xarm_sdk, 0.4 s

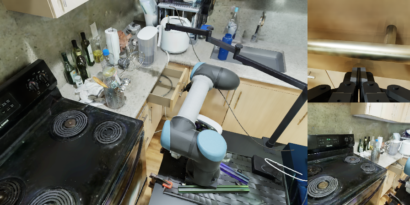R 773 203 17, -22 82 -53, 98 16 -14, 1. Camera -482 92 1109, 68 20 -71, 28 -96 0
arm.set_servo_cartesian([772.8, 203.2, 16.8, -165.0, -56.6, 87.0])
arm.set_gripper_position(13)

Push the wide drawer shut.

arm.set_servo_cartesian([773.1, 235.1, 15.8, -164.7, -56.8, 86.9])
arm.set_gripper_position(1)
